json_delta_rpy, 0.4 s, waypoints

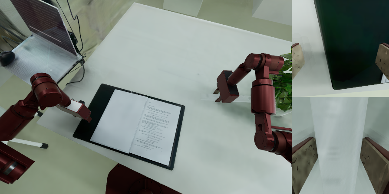R 543 -396 13, 0 0 -100, -100 4 0, 43. L 411 311 41, -6 -7 -100, -37 -92 9, 74. Base. Head 0 62. Camera 179 0 690, 47 0 -88, 0 -100 0

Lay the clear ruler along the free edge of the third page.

{"right": {"position": {"x": -8.8, "y": 5.7, "z": 23.8}, "rotation": {"roll": 0.0, "pitch": 0.5, "yaw": 1.4}, "grip": 0.44}, "left": {"rotation": {"roll": 0.0, "pitch": 0.0, "yaw": -0.1}}, "base": {"forward": -0.1, "left": 0.1, "turn_left": 0.0}}
